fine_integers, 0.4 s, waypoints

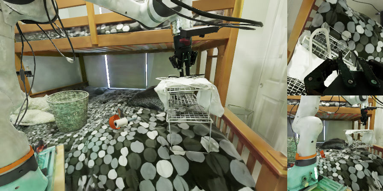R 664 -139 456, 14 -5 -99, -96 24 -15, 30. Camera 205 -492 523, 52 81 -29, 83 -55 -4
66360,-13863,45620,-18736,24119,-2008,2954

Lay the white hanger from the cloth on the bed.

70461,-16008,46719,-20345,22323,-1920,3011
